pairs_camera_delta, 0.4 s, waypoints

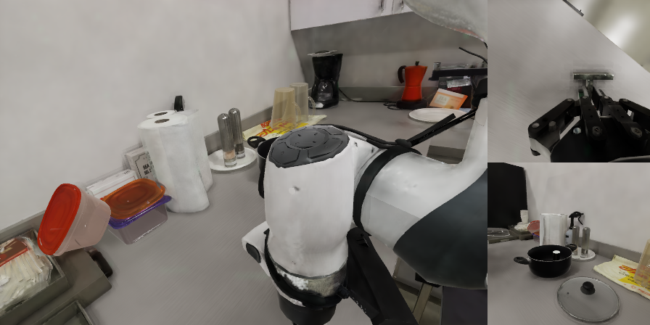R 93 282 361, 12 89 44, -7 45 -89, 9. Camera 437, -12 -89 -44

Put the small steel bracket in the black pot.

position x=+2 y=-68 z=+7 rotation rx=+0.4 ry=+4.3 rz=+1.8 grip=-9
